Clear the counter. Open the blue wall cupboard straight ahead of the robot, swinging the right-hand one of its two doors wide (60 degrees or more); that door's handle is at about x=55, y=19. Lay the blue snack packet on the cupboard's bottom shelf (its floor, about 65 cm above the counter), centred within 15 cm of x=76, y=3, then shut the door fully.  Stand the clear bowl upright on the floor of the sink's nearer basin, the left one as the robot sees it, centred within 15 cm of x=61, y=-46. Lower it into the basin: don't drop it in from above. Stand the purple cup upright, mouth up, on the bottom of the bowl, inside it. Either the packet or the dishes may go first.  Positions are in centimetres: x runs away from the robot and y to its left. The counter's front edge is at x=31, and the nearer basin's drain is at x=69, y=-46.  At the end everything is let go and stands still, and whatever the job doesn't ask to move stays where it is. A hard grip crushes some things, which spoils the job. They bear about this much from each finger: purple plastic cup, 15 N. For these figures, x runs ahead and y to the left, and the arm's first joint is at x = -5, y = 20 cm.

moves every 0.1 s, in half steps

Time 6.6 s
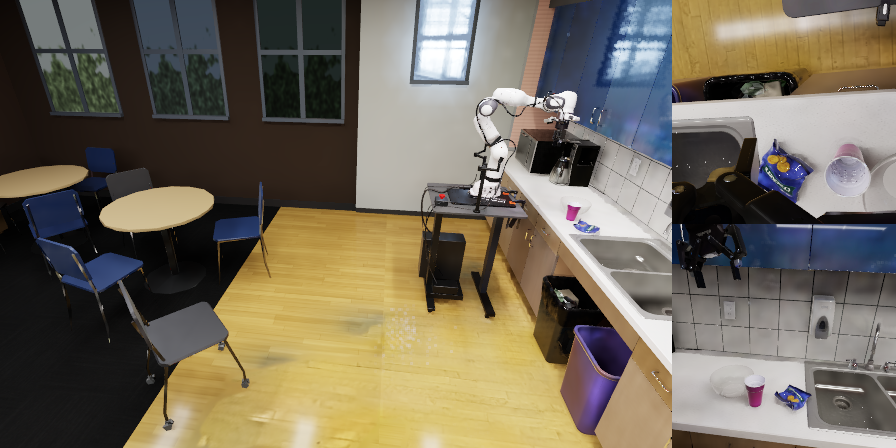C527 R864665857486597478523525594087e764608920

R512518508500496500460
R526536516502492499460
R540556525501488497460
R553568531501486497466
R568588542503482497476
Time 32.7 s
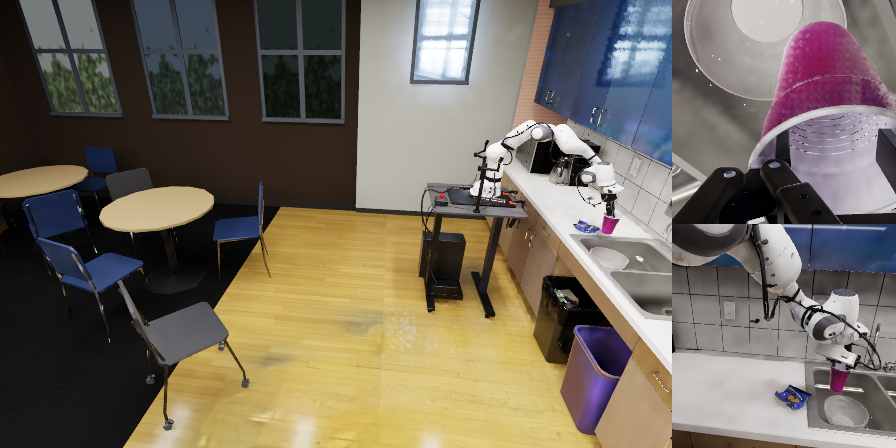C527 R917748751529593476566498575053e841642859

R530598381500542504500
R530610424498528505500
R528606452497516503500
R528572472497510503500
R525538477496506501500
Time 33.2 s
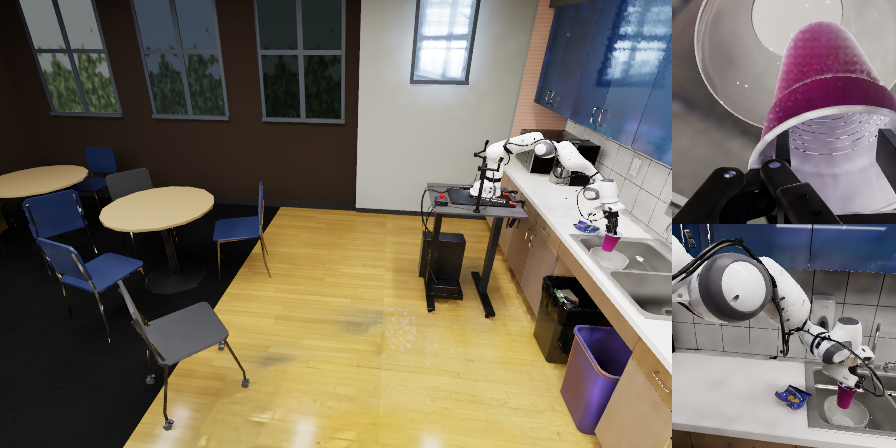C527 R918771741524593474575499566053e847665852

R522502479496506500500
R518478480496504500500
R515468483496504500500
R512466487
R512470491
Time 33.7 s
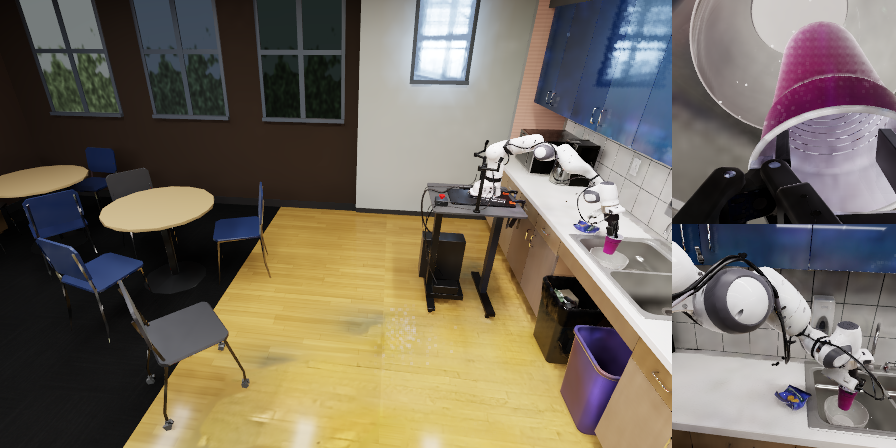C527 R919773740525593473576499565053e847670851

R510472494
R509478496
R504484500
R501492504
R498496507
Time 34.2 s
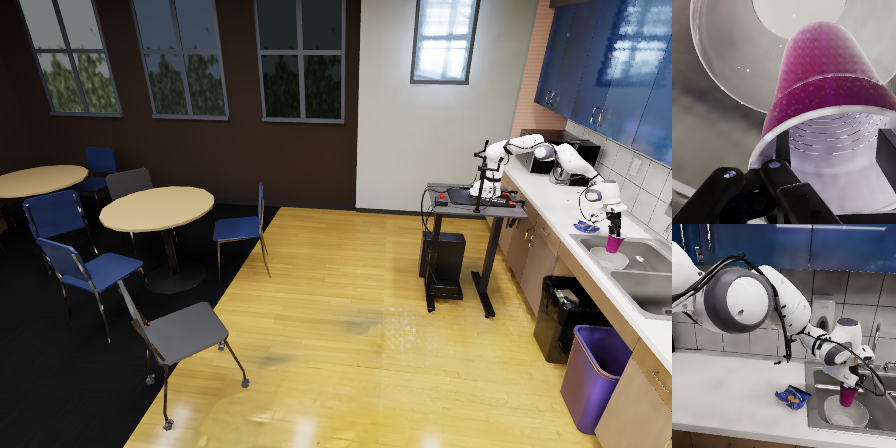C527 R921770738525592471577500564053e847670851

R498498507
R498498505
R497496503
R497496503
R497498503
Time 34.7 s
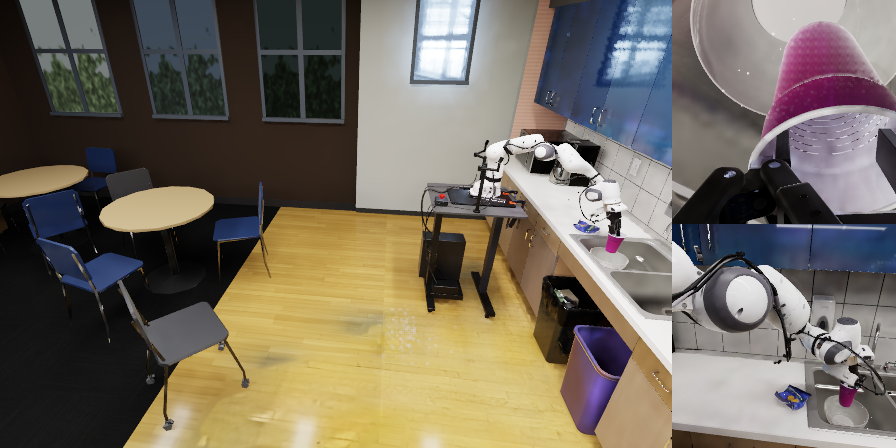C527 R921770738524593471577500564053e848669851

R499498503
hold
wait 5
R496518500
R497534497
R495566493
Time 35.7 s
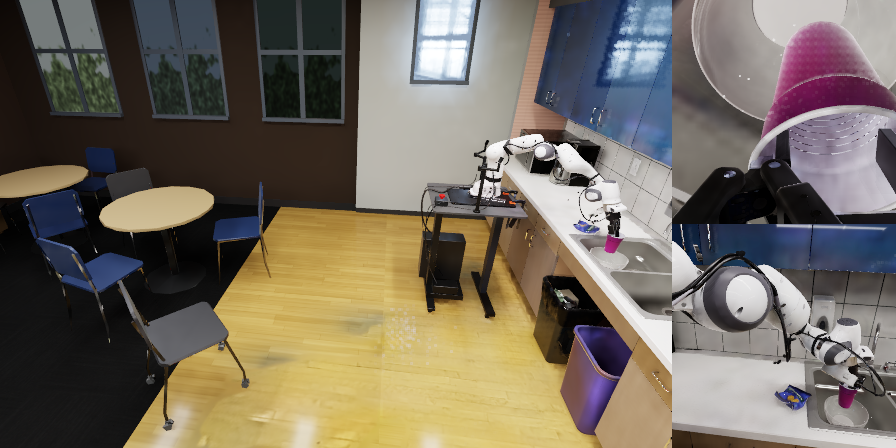C527 R920772739523593472577500564053e848670851

R497594486
R499614481
R505620474494500496500
R512602470493500494500
R515582468493500492500
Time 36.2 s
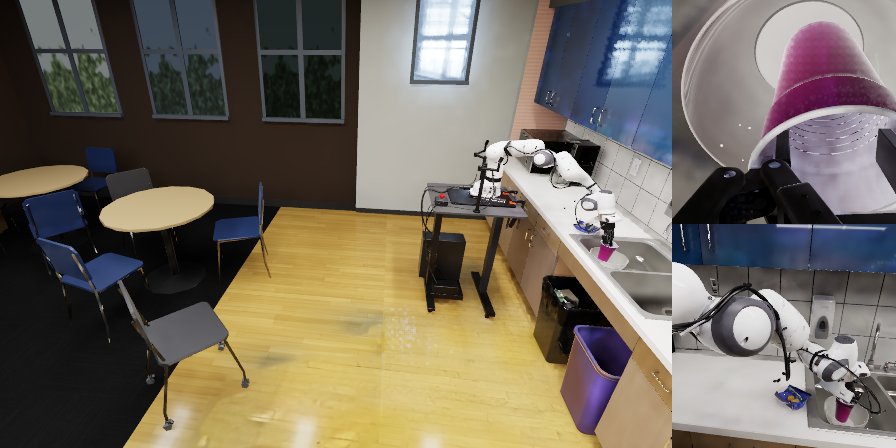C527 R917790741520595474577501564053e848682850

R518558469493500492500
R518544469492500490500
R515536473494502491500
R514534475494502491500
R511526479497502493483
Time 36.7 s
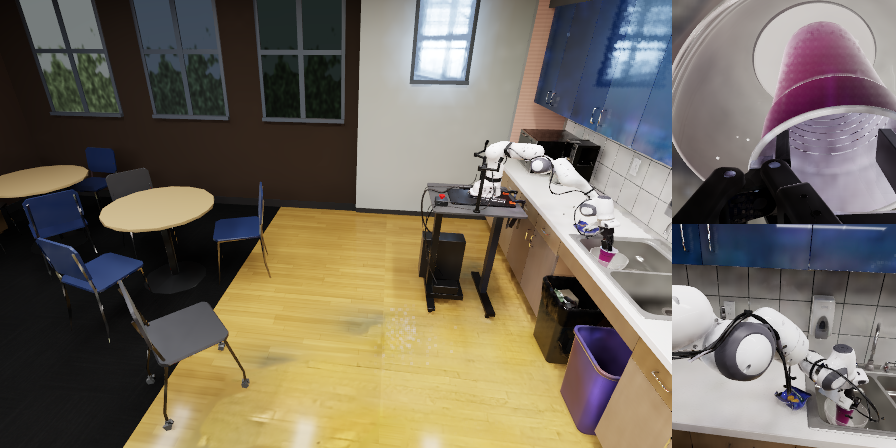C527 R918797739521594473577502564052e847692849

R510520481497500493483
R509512484497500493485
R507508484498500494500
R506508487
R500500500500500500500
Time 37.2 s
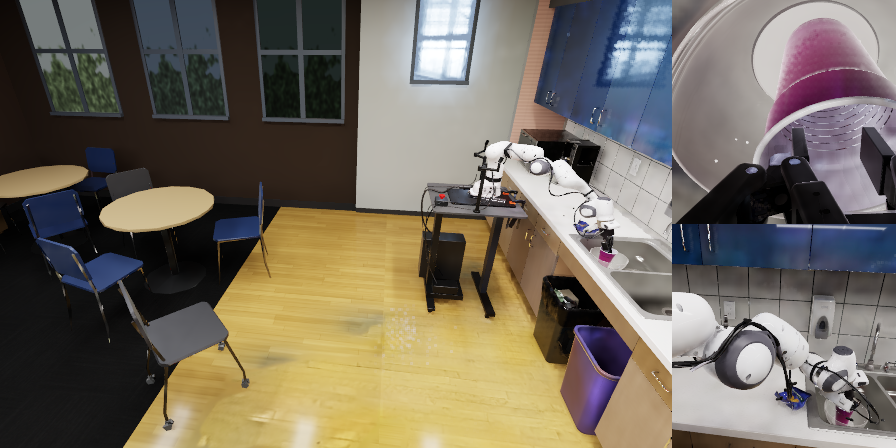C527 R918799739521594473577501564036e846695849

R500500500
R506490498
R509484496
R509484496
R509484496
R509466496
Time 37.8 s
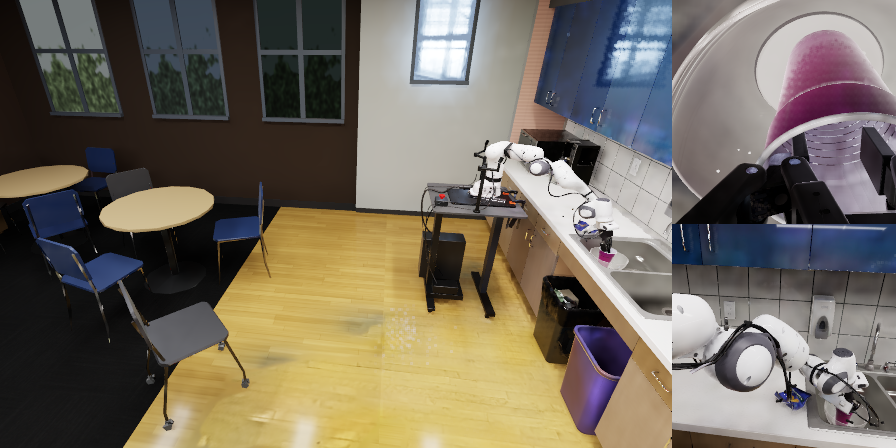C527 R917800739521594473577501564036e846695849

R509448496
R509410496
R506380500
R505344513
R501322530499496498500
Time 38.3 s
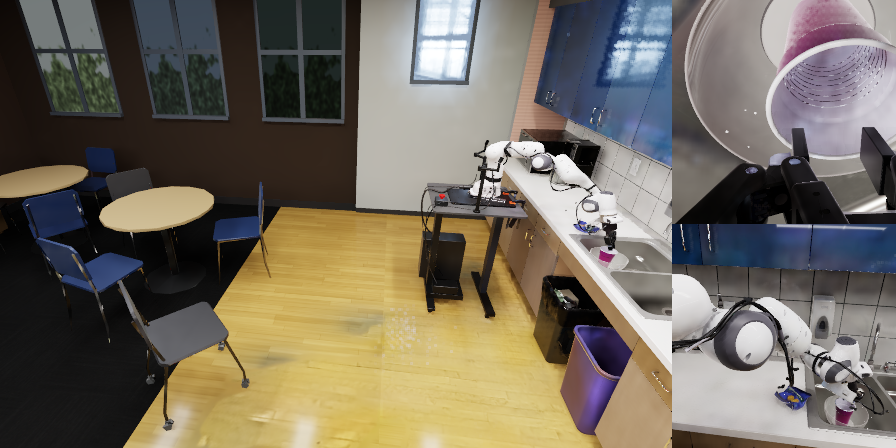C527 R919788737522593472577501563036e846686849

R495314562499492496500
R488314589497490497500
R480328624496486495500
R471342651495484493500
R463360674495482493500
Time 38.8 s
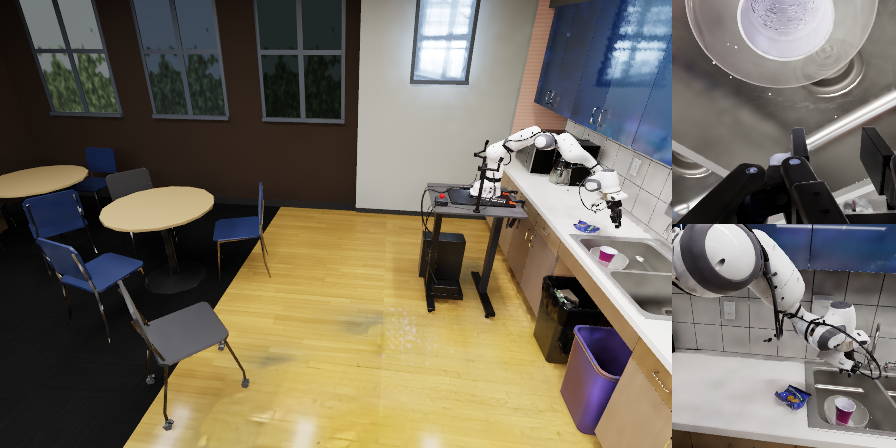C527 R923752747529590468574500567036e845650857

R449378688495482493500
R441390693495482493500
R441384687493482492500
R447370676491482488500
R451360670489482487500
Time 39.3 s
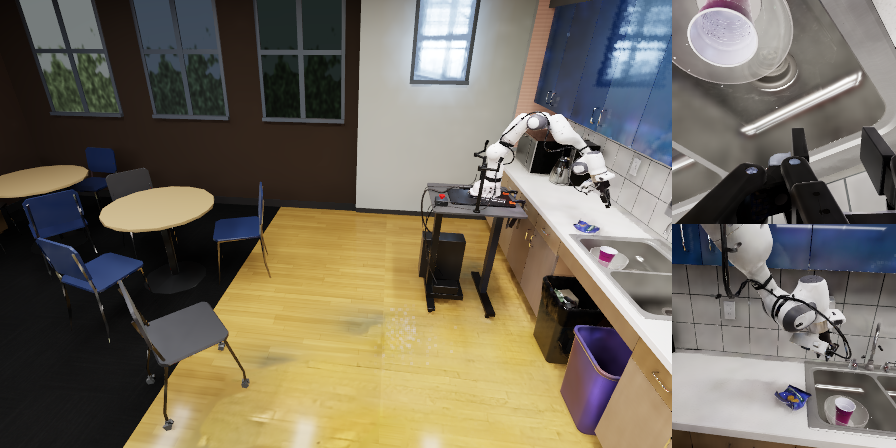C527 R920732776537588469566498575036e833622875

R454356662489484487500
R455356660487484488500
R460356655486484486500
R463358652487484484500
R468358648487484484500
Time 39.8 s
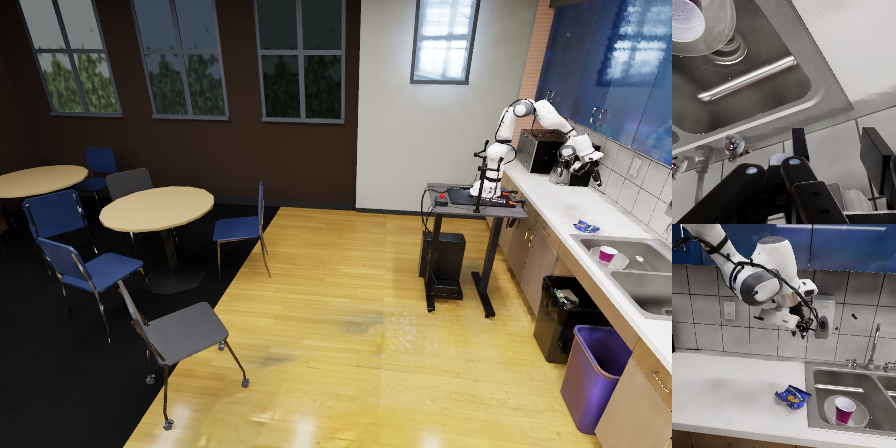C527 R917707804547583469558498581036e815606896

R470358643487482484500
R476358641487482484500
R479360642490482485500
R482360640492484484500
R486358639493484483500
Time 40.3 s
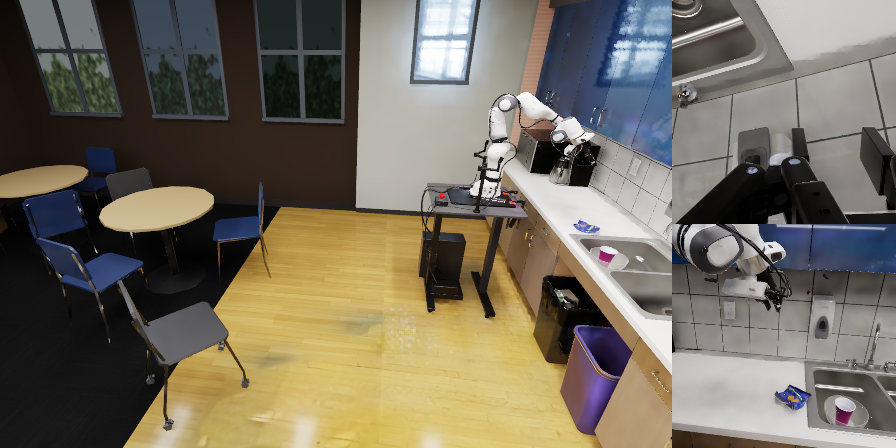C527 R917682829558576470547499588036e794602916

R492358637493484483500
R495358633493484483500
R500358631493482483500
R505358627493482483500
R510358623493482483500
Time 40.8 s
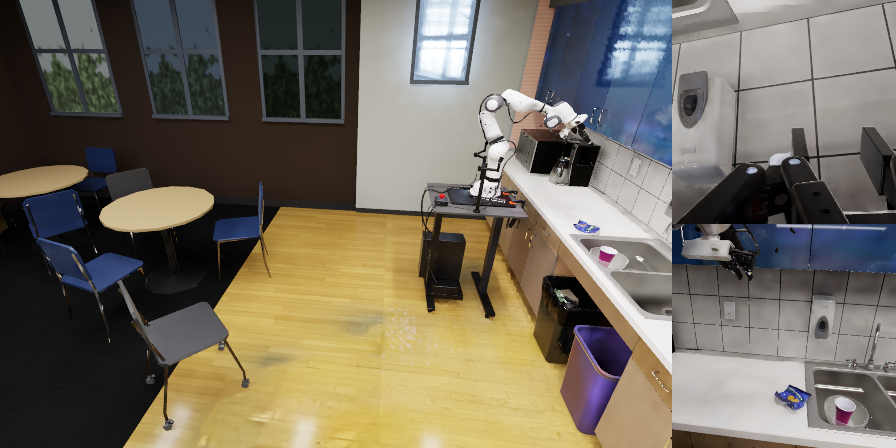C527 R920656854568569474536499593036e777606930

R517356620493482483500
R525352617495480483500
R530350615495480483500
R535352611497480482500
R538354607498480484500
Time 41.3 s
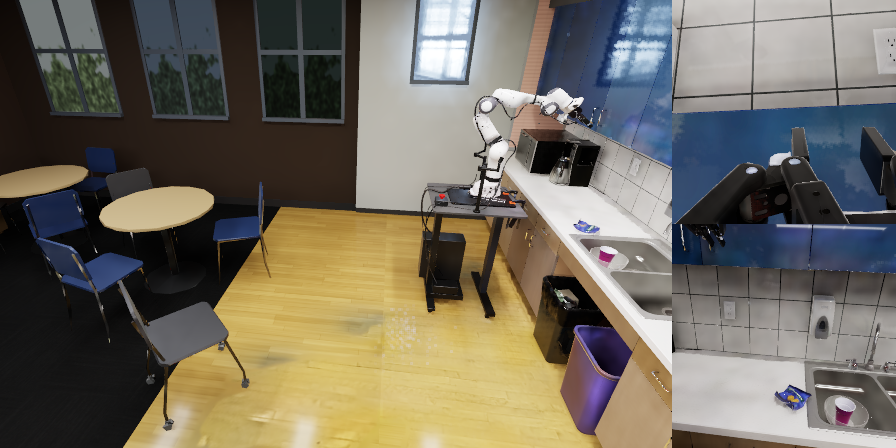C527 R924631876577560480524501597036e768610934

R536370596499482486500
R532384582499484487500
R528410560500488489500
R523430542499490492500
R518454525500494496500
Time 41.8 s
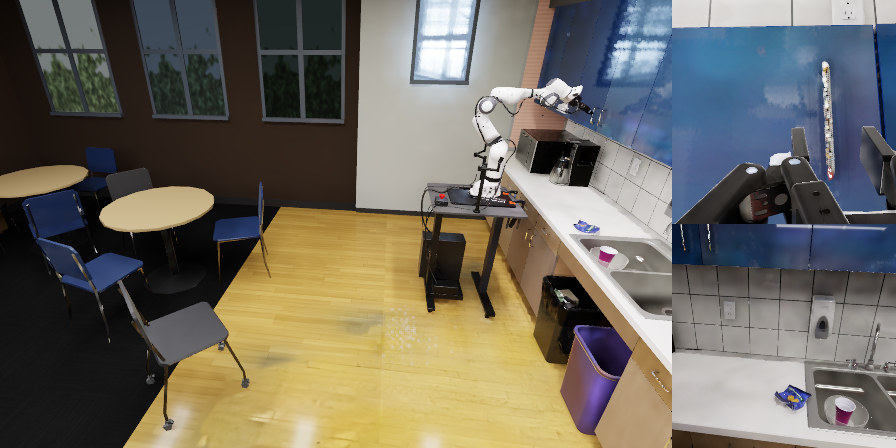C527 R928614890583555486516502599036e767610934

R516470513
R513478506
R512482504
R510482503
R508484503
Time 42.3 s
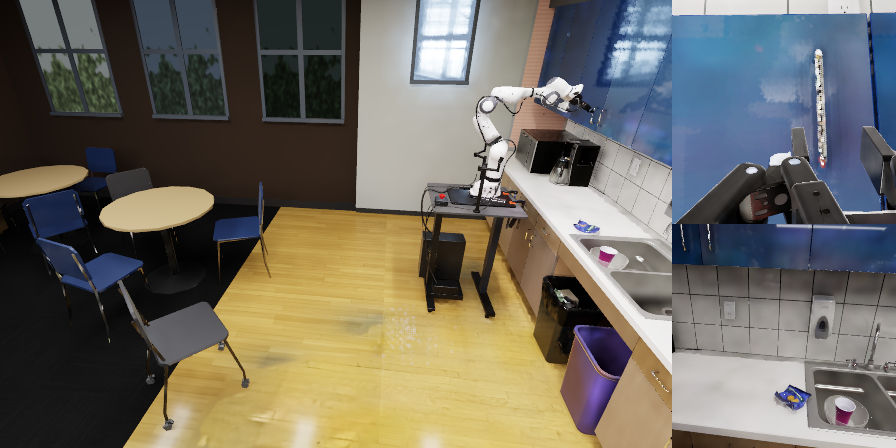C527 R929612891583554486515502599036e767610933

R505488502
R503494501
hold
hold
hold
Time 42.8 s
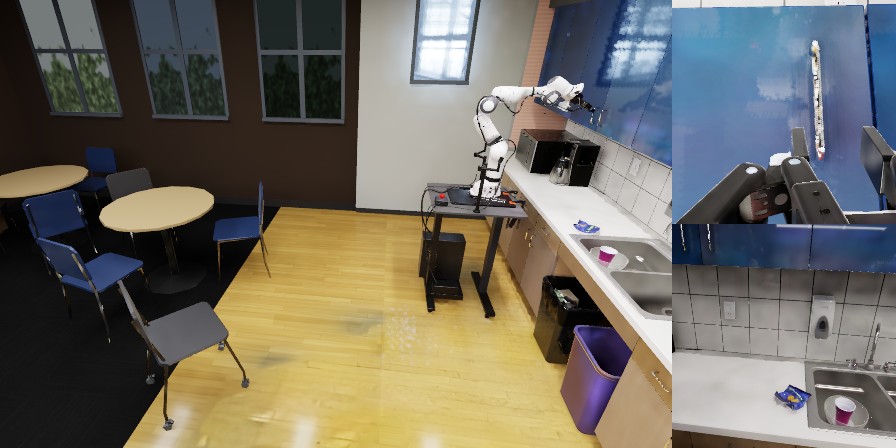C527 R930611891583554487515501599036e768609932

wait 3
R510512498
R522522496
R546542492500498500500
R568556488
R585560486499500498500
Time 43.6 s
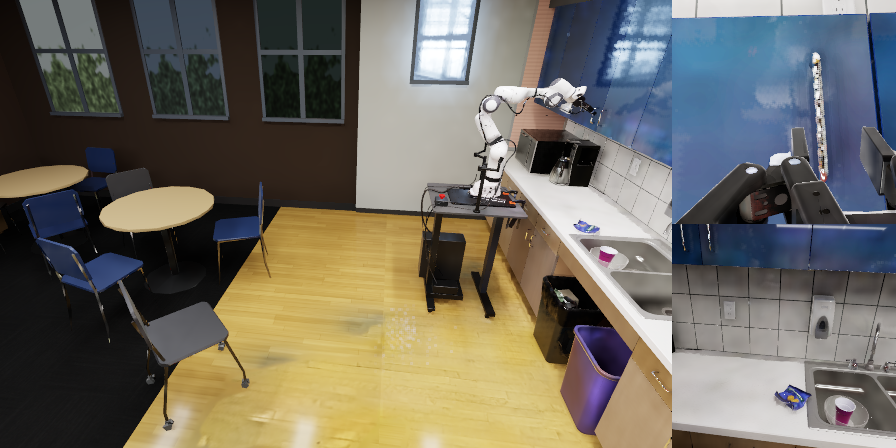C527 R934615890582555488514500599036e771608930

R591562486
R577546487
R562530488
R539508491
R524496495
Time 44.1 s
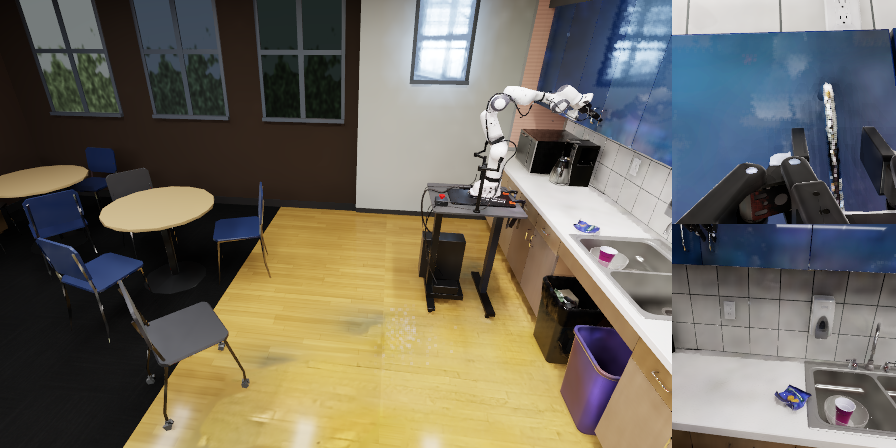C527 R946626889582556489514499599036e782604926

R511488496498500494464
R507488497498500494464
R505490496498500494467
R505492496498500494477
R505494496499500496487
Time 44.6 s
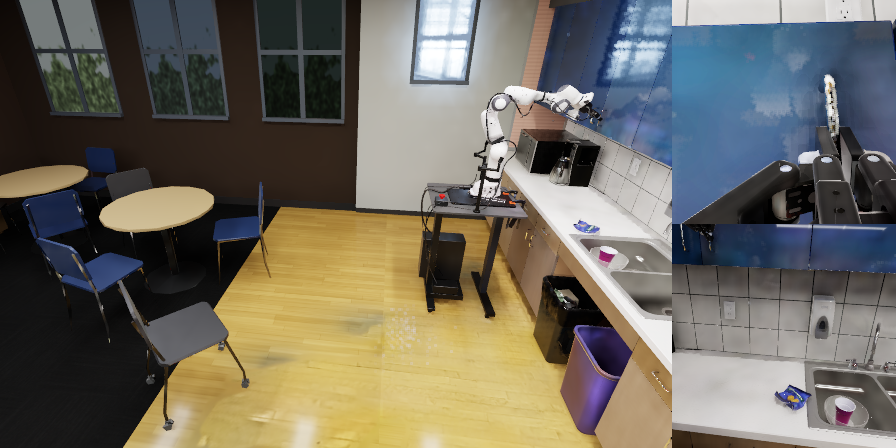C527 R947625889582556489514499599008e783604925

R504496499499500496492
R504496499499500496492
R504496499499500496492
R504496499
R504496499
R504496499
R504496499
R490496497499498496492
R476496499499496498492
R448496499497492499492
R419496497497490499492
R382498495498486501492
